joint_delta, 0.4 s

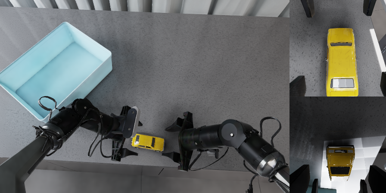R joints 26 91 -54 44 47 99, 253 -47 56, 8 60 -80, -99 15 1, 70. L joints -23 100 -61 -50 59 105, 264 52 46, -10 -65 -76, -99 13 2, 88. Camera 112 22 686, 42 1 -91, 2 -100 0

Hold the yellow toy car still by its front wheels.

R508515506513485486501 L500500500500500500501
